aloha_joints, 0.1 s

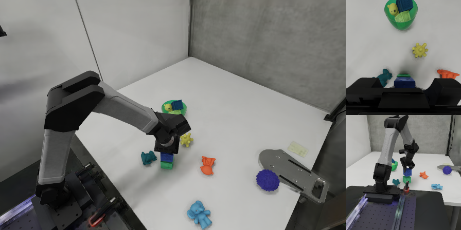R joints -20 119 70 -22 -26 -52, 394 -96 105, 41 31 -85, 59 -81 -1, 44. Camera 108 -412 731, 52 51 -69, 70 -71 0
[-0.346, 2.081, 1.218, -0.391, -0.452, -0.904, 0.59]

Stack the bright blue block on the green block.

[-0.340, 2.053, 1.207, -0.394, -0.451, -0.900, 0.00]
